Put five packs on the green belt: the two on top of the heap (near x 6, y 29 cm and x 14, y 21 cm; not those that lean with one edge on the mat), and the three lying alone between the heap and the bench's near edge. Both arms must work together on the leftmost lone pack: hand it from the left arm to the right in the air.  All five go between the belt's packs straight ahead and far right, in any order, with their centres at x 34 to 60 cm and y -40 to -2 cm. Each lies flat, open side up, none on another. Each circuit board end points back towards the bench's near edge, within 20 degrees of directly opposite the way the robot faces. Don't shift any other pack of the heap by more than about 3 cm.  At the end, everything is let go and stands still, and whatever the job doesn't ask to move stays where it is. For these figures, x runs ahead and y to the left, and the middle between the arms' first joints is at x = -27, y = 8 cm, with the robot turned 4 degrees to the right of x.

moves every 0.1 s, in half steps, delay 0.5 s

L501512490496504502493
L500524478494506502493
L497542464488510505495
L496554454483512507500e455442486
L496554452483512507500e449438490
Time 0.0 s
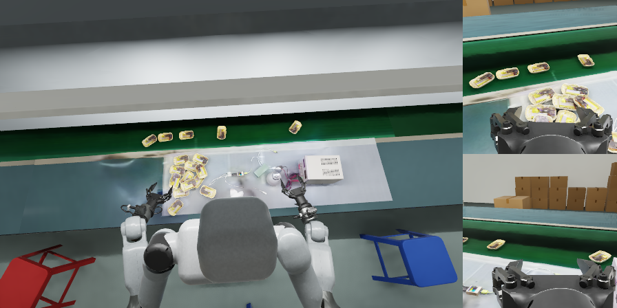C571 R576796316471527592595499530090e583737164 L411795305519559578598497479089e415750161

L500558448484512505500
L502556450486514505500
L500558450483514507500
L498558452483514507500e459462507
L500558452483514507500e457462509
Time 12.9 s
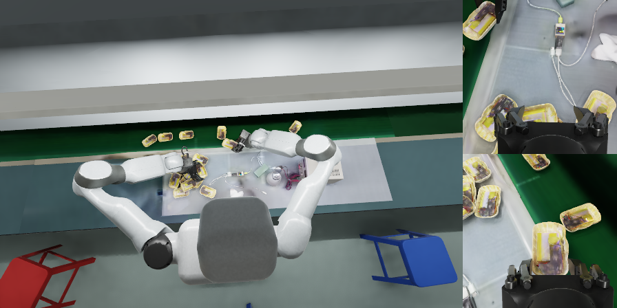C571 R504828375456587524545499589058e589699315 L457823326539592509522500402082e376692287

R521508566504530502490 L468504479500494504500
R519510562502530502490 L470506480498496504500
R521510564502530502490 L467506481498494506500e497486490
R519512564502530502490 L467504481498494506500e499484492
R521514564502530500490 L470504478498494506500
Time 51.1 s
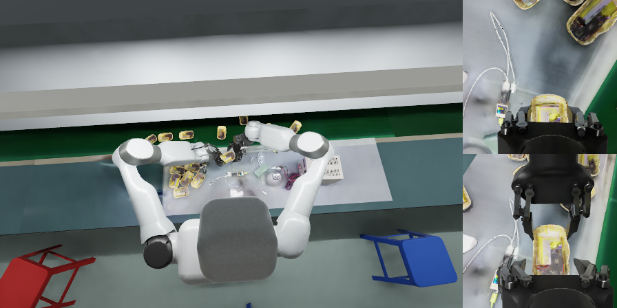C571 R497824352458589484463500593080e583698318 L489826348534593513463501593058e409691311

R500500500500500500482
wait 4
L500500500500500500525
L500500500500500500525
L500500500500500500520
L500500500500500500506
hold
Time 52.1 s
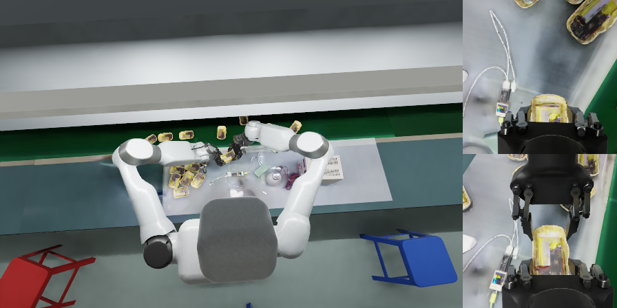C571 R497824352458589484463500593058e582698318 L489826348534593513463501593058e408691311

hold
hold
hold
R508498505 L492494495
R515498507 L487488491
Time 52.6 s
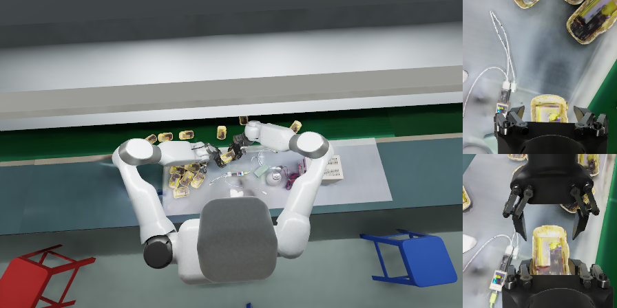C571 R497824352458589484463500593058e583698318 L489826348534593513463501593082e408691311

R527498518500508500490 L482486476500498502500
R536500527500518502490 L483488463498496504500
R535502535500530502490 L488494449495494508500
R533504535500538502490 L492498449495490508500
R528506528500538504490 L496500446493490508500
R526506528500538504490 L498500448493492508500
R526508532500538504490 L500498450495492508500
R522508532500538504490 L500500448493490508500
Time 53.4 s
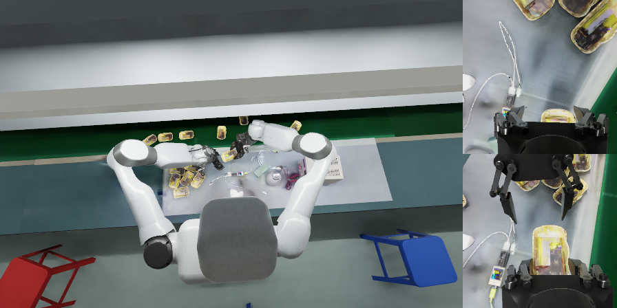C571 R502824357456589489474500597058e587699316 L485824342530594514460500592082e405689309

R524508532500538504490 L500502446493490508500
R522508530500538506490 L500502448493492508500
R522510532500538504490 L502504444491492507500
R522512530500538504490 L502504446493492508500
R518508529500538504490 L502506446493492508500
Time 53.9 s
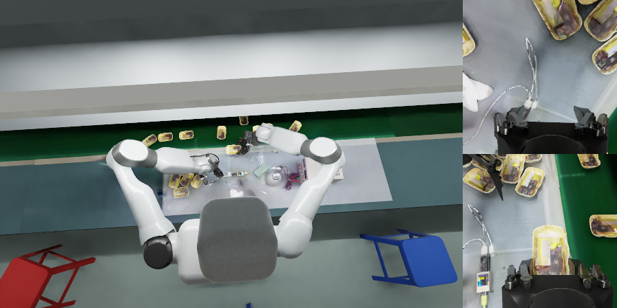C571 R508826366452588505509499600058e595702312 L483825330522597512452500588082e406688309

R520510530500538504490 L500506444491490507500
R518510531502536504490 L500504446493490508500
R520512530500538504490 L502504446493492508500
R520514530500538504490 L502506444491492507500
R518514529502536502490 L502506448491490507500
